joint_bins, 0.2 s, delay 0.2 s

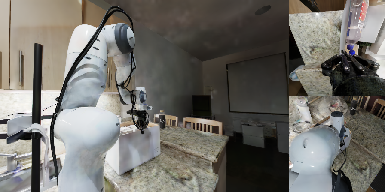R joints 10 6 19 -130 -4 135 38, 463 248 245, -1 -2 -100, 9 100 -2, 4. Camera -84 -341 502, 70 71 3, 71 -70 -4

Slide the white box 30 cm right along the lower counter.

126 125 126 125 129 129 124 0
